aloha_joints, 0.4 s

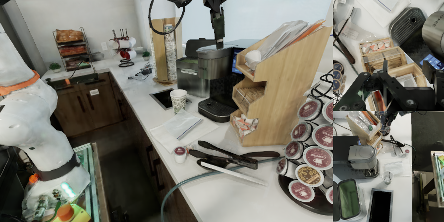R joints -10 -6 -5 -104 13 114 16, 590 -113 681, 30 14 -94, 54 79 29, 62. Camera 199 -551 762, 34 80 -49, 90 -43 -10
[-0.177, -0.106, -0.092, -1.821, 0.235, 1.985, 0.283, 0.71]

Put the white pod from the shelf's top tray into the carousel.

[-0.223, 0.124, -0.129, -1.522, 0.327, 1.883, 0.221, 0.71]
